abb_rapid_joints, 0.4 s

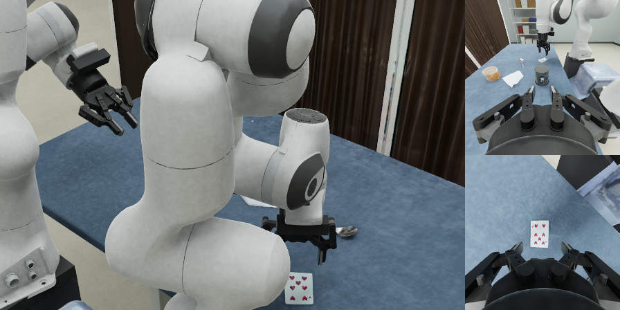R joints 25 -3 -16 -167 -4 164 108, 330 -191 71, 0 0 -100, -64 77 0, 85. L joints -15 11 54 -142 -49 91 116, 334 303 178, 0 -88 -47, -100 0 0, 34. Camera -476 -730 982, 62 54 -57, 66 -75 0
T_ROB_R: MoveAbsJ [25.0,-3.4,-15.7,-167.4,-4.0,163.9,108.1], vmax, fine, tool0;
T_ROB_R: g_MoveTo 84.9;
T_ROB_L: MoveAbsJ [-15.3,11.3,54.4,-142.3,-49.3,91.2,116.5], vmax, fine, tool0;
T_ROB_L: g_MoveTo 34.1;

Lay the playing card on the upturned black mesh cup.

T_ROB_R: MoveAbsJ [24.4,-2.0,-16.8,-167.6,-1.8,165.5,105.6], vmax, fine, tool0;
T_ROB_R: g_MoveTo 85.0;
